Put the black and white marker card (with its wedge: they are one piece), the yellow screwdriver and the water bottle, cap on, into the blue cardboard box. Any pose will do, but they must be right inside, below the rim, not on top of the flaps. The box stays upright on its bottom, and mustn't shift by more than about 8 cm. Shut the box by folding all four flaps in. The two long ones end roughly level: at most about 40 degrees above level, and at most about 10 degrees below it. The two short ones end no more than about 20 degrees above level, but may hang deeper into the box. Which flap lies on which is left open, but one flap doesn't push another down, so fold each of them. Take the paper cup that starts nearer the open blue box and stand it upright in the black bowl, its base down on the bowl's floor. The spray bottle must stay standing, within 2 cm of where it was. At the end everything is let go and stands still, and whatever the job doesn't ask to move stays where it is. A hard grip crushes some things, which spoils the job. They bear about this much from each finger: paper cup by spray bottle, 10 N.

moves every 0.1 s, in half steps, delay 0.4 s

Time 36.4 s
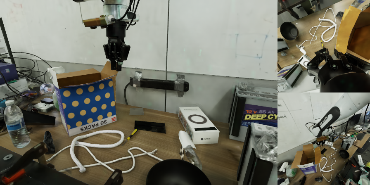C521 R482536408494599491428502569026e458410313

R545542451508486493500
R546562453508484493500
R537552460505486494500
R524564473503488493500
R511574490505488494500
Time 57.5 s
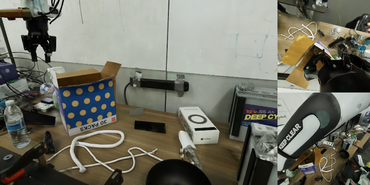C521 R404528413493599489402496522056e440411316

R447502433510468494500
R463500447507474494500
R463508447510470494500
R462518449511466494500
R464522450511466494500
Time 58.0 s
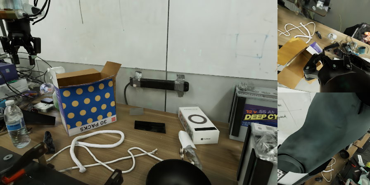C521 R392529404495600492400495505056e438408312

R468534454510468494500
R479538464510470494500
R489540473509472495500
R494538480507476494500
R494536484506480496500
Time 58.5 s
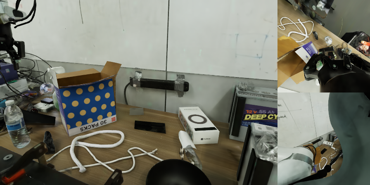C521 R382532396496600495401496486056e436407309

R498532490504484495500
R499528493504486497500
R500526496504488497500
R502526496504488497500
R502526496504490495500
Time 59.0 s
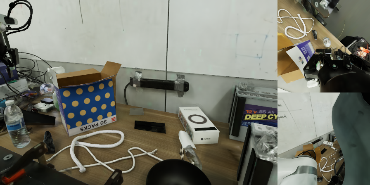C521 R378538392498600497404498472056e434408309

R502524496504490495500
R502518496504492497500
R502512496504494497500
R502506496504496497500
R504504497504496497500
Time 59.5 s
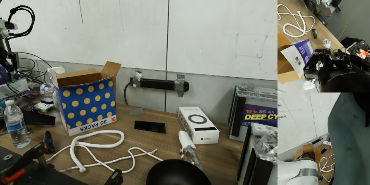C521 R378542392499600498406498467056e434409311

R504504497504496497500
R504504495
R503504495
R502502496
hold
